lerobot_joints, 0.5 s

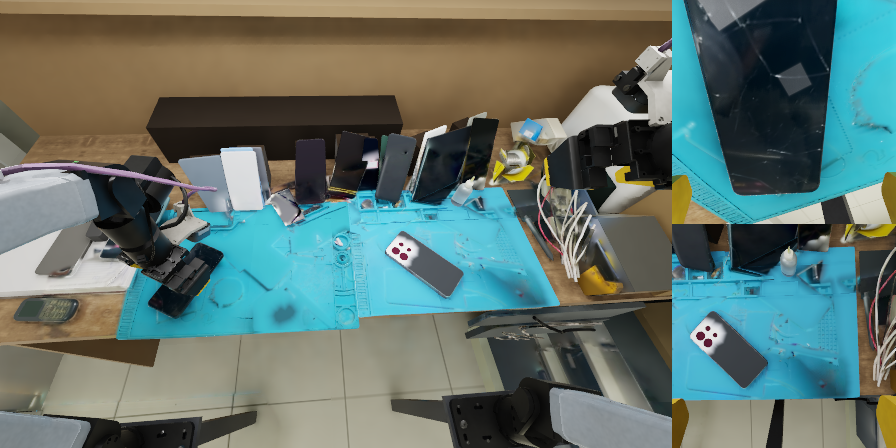R joints -12 77 98 -84 -6 -10, 274 -354 310, 46 1 -89, -1 -100 -2, 93. L joints -8 97 63 -60 0 21, 269 275 60, -8 2 -100, -47 -88 2, 93. Camera 55 2 565, 53 -7 -85, -7 -100 4
{"right_j1.pos": -12.5, "right_j2.pos": 77.2, "right_j3.pos": 97.7, "right_j4.pos": -83.8, "right_j5.pos": -6.0, "right_j6.pos": -10.1, "right_grip.pos": 100, "left_j1.pos": -7.6, "left_j2.pos": 97.4, "left_j3.pos": 63.4, "left_j4.pos": -60.5, "left_j5.pos": -0.2, "left_j6.pos": 20.6, "left_grip.pos": 100}

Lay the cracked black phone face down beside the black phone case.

{"right_j1.pos": -12.5, "right_j2.pos": 77.2, "right_j3.pos": 97.7, "right_j4.pos": -83.8, "right_j5.pos": -6.0, "right_j6.pos": -10.1, "right_grip.pos": 100, "left_j1.pos": -5.9, "left_j2.pos": 96.0, "left_j3.pos": 57.8, "left_j4.pos": -52.1, "left_j5.pos": 0.1, "left_j6.pos": 21.9, "left_grip.pos": 100}
